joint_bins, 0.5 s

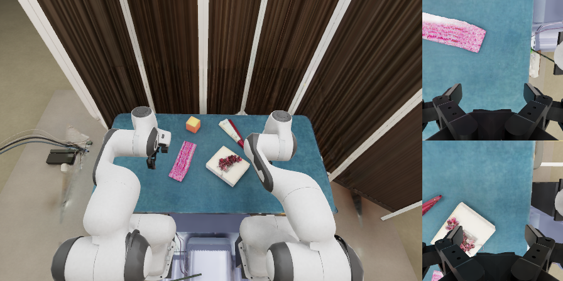R joints -1 -40 0 -154 0 113 44, 327 -256 296, -1 -1 -100, -100 -1 1, 85. L joints 0 -39 -1 -154 1 112 46, 324 252 294, -4 2 -100, -100 2 4, 85. Camera -199 12 1251, 55 -2 -83, 1 -100 3

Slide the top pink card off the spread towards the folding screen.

128 128 128 128 128 128 128 255 121 171 123 122 131 159 140 255
